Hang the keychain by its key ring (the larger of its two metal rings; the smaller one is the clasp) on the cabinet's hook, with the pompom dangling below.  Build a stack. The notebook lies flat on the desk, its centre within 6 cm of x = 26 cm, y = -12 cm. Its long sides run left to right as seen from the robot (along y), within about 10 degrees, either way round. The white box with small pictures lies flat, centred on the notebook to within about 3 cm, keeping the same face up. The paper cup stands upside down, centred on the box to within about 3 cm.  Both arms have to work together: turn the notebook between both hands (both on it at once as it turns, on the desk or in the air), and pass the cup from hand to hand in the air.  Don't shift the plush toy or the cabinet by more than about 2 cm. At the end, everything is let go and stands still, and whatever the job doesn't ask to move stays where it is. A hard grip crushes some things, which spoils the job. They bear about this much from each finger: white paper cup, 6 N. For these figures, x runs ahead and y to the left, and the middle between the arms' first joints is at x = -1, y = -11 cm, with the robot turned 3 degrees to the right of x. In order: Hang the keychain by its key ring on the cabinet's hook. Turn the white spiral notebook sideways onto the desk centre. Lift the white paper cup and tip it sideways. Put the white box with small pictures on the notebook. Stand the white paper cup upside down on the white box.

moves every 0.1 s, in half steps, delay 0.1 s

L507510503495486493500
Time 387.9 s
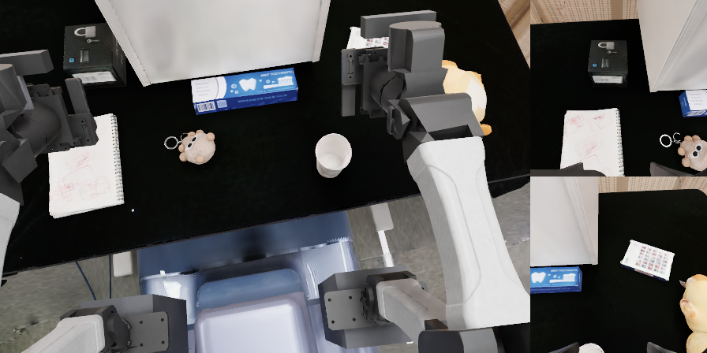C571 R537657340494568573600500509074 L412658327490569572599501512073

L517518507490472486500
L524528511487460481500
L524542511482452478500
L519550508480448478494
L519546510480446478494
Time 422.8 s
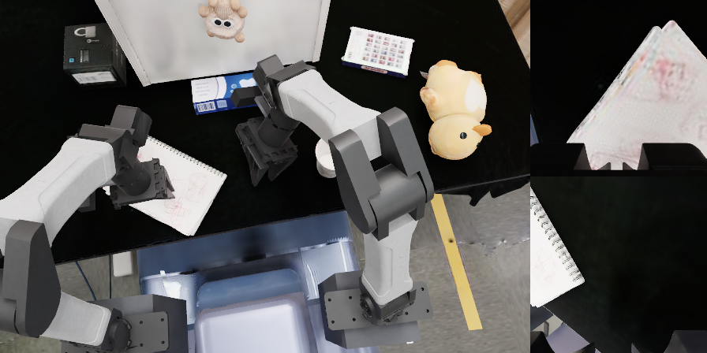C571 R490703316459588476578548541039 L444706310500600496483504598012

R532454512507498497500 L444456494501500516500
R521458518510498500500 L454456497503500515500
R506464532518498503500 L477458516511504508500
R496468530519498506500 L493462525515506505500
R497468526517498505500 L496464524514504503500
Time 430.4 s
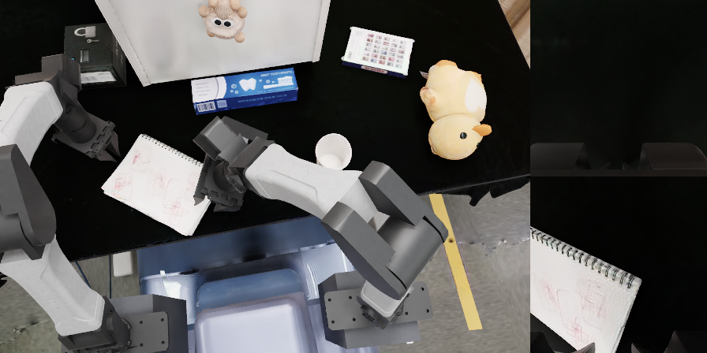C571 R461705304456589511587545480039 L412708332493600502545502589012

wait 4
R498500502 L507500497
L511502496
R495500503 L516502493
R493496503 L516498493
R491496504 L520496492502502498500
R491494506 L529498489501502494500
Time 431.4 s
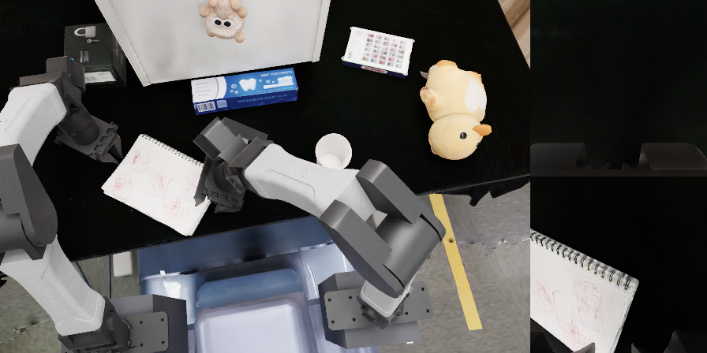C571 R461706304457590511587545479039 L413709331493600501544503590012

R484490511503500505500 L539498485500504490500
R477482516505502507500 L546498484499506486500
R470472521506502509500 L550498483497508481500
R463464526508504514500 L554498484496508479500
R458456527509504516500 L554496486494508477500
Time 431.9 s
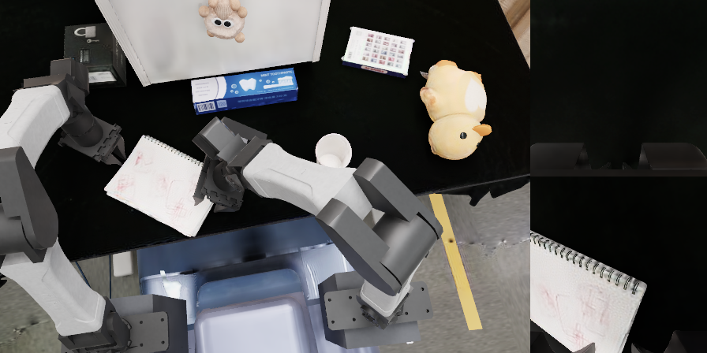C571 R460705305456589511587545479039 L416709330494600501545502589012

R461454525509504516500 L551494487495508475500
R461454525509504516500 L551494487495508475500
R459444525509502516500 L551484489497508475500
R459434525509502518500 L551474491497508475500
R456424526511502518500 L550464495499508475500
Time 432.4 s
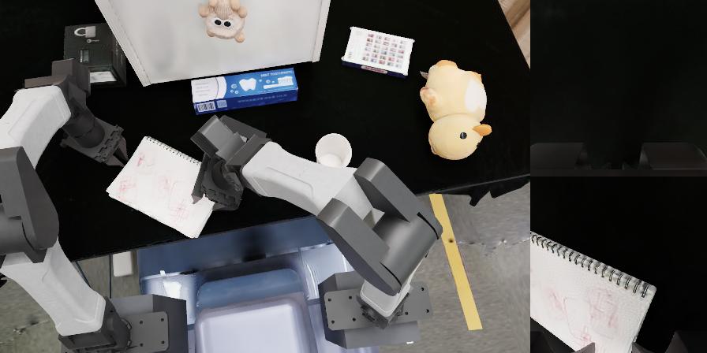C571 R460705305457590511587544478040 L417709328496600499545503589012

R452414528512502523500 L546454505502506478500
R450416529514502523500 L545458510506506479500
R449418531516502525500 L544466512508506479500
R450422529516502525500 L545470510508506479500
R450422529516502525500 L545470510508506479500
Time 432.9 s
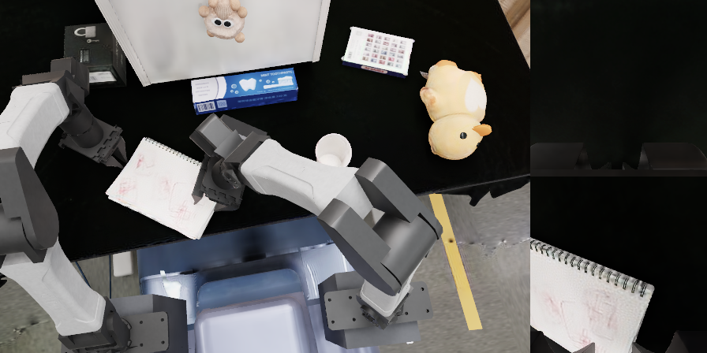C571 R461704304459591509588542477040 L417707327496600496545505589012

R450422529516502525500 L545470510508506479500
R452422530516502525500 L545470510508506479500
R450422529516502525500 L545470510508506479500
R450422529516502525500 L545470510508506479500
R460422529514496525500 L552470506508502479500
R468422531514490525500 L557468503508496477500
R486420532514476525500 L571464493506486477500
R502420531511464527500 L581460481506476479500
R517420538511454530500 L592454475508466479500
R523420539512446533500 L599452472508460479500
R521422539514440535500 L601452472508454479500
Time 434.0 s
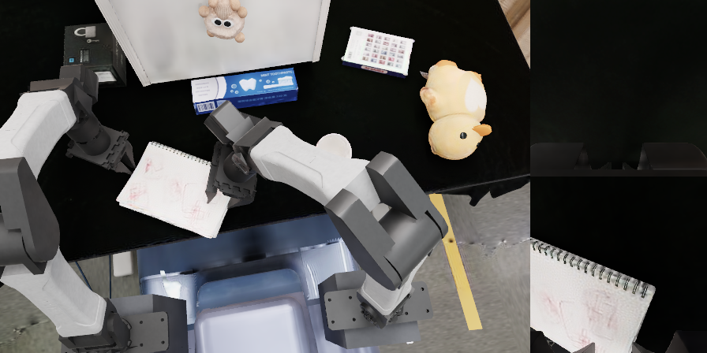C571 R469702305460591500591540487040 L423705323498600495535506594012

R518428534513436537500 L603454473508452479500
R516438534511436537500 L605454473508448479500
R514446533509436538500 L607454473508448479500
R504454531509440540500 L604460477508450479500
R496462530511444541500 L602466478506452477500
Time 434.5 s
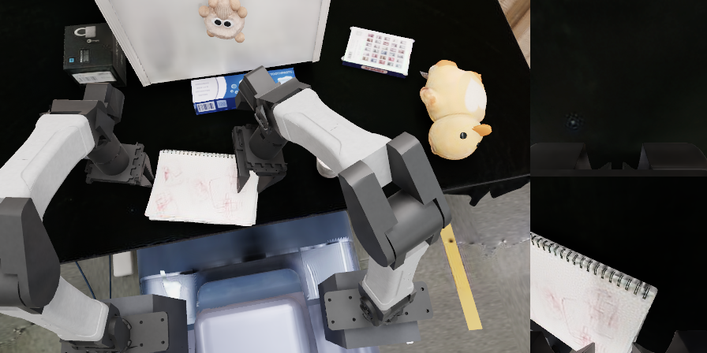C571 R484698310460590484590542513040 L435702314496600495507505600012

R481470523509454540500 L590474484506460477500
R471474515507464540500 L581480491507468475500
R458478508503476539500 L567484502509478475500
R451480503501484537500 L559486513511488474500
R449484501500490535500 L551486520513494474500
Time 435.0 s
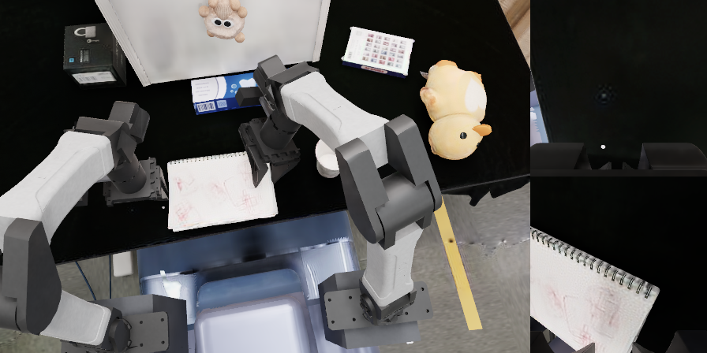C571 R491701314461590478583544533040 L441705308495600492487507599012

R449486501498494532500 L549488519513498476500
R456488496495496528500 L544488516510498478500
R463492491494496523500 L538488515508500481500
R471492492496496520500 L528490513509500485500
R480496496497498516500 L517492515508498491500
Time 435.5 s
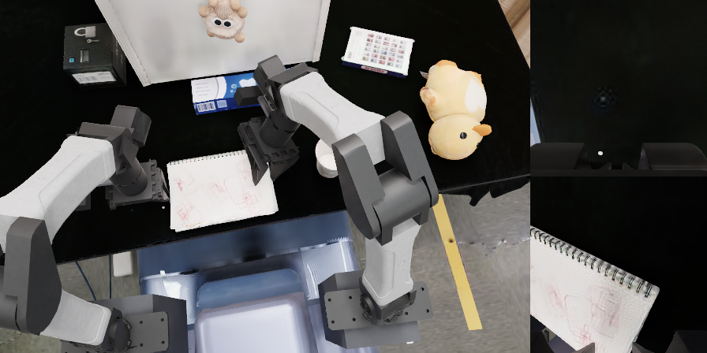C571 R490703316460589480582545537040 L441707309495600494484505599012

R488496498498498510500 L508492514507498495500
R498500500499498506500 L497492514506498501500
R509498504501498504500 L486490512507498503500
R519496506502498502500 L473488511507498505500
R519496506 L474488509507498505500
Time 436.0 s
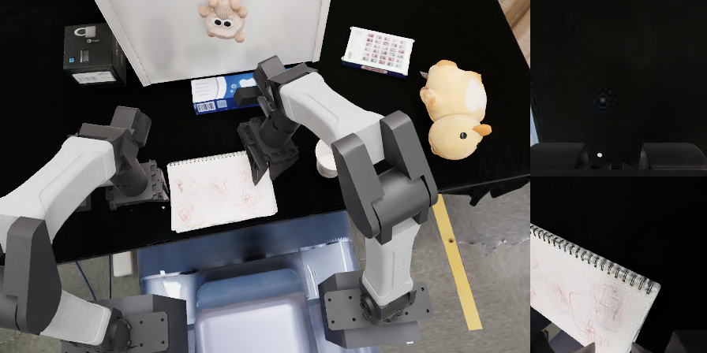C571 R490703316460589480581545537039 L441708309494600494484505599012

R525476507 L470468507507498505500
R531456506 L462448505507500505500
R522460512506498503500 L468448510509502504500
R508464524513498507500 L477454526516502503500
R499468526517498507500 L485462534518504503500
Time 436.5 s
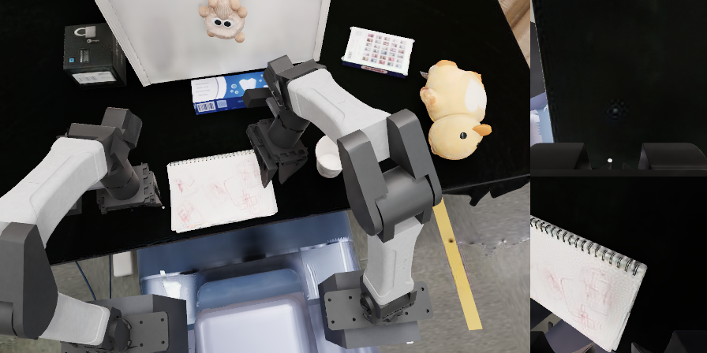C571 R495702314462589475582545535039 L438705306494599490482509598012

R500470522515498507500 L487466528516502503500
R500470522515498507500 L487466528516502503500
R500470522515498507500 L487468528516502503500
R498472520513498507500 L487472524514502503500
R499482514507500503500 L491484515507500503500
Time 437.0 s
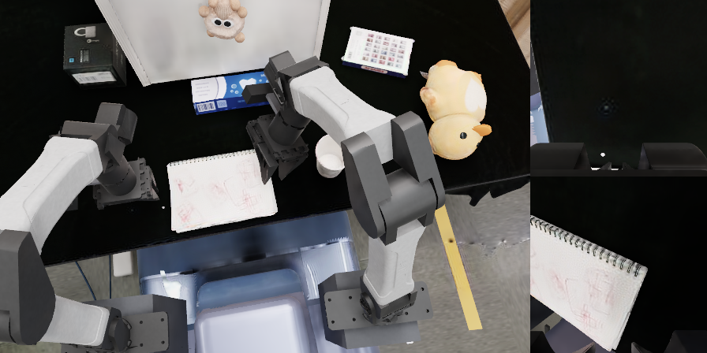C571 R495699316460589479581545537039 L437702309493600495483504598012

R501494504 L495496505
hold
hold
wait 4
R511484504507504503500 L512480500506510501500
R521466508515510509500 L524460502511518504500
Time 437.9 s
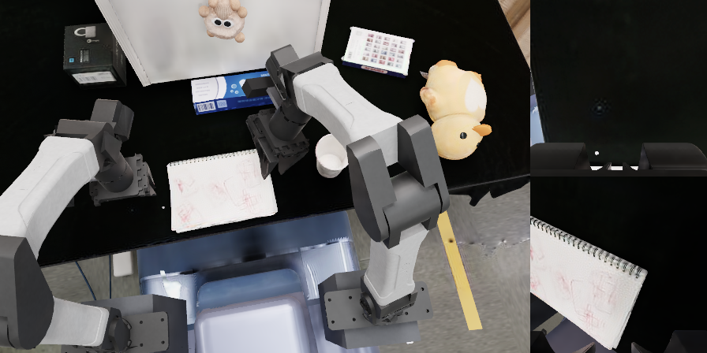C571 R495698318459589481580545539039 L436701310492600498483501599012

R531450510520512512500 L537464507521530508500
R533446510522514514500 L548476513527538509500
R531454510522512514500 L551494510526542513505
R531458508518512514500 L547508501522544514505
R534464515518512512500 L543518488519544516507
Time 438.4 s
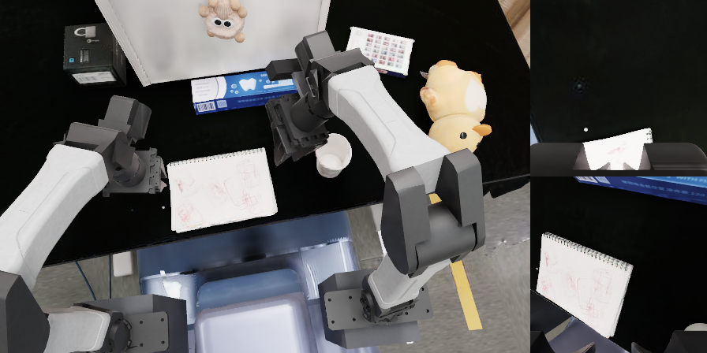C571 R502686321452588499581545537039 L444694314489598516503484599015

R536466523520514512500 L539520485519544518500
R539472532521514508500 L539520485519544518506
R540474534519514506500 L539518487521544518500
R542482545518514501500 L539520487519544520507
R545486555520514500500 L539520487519544520505
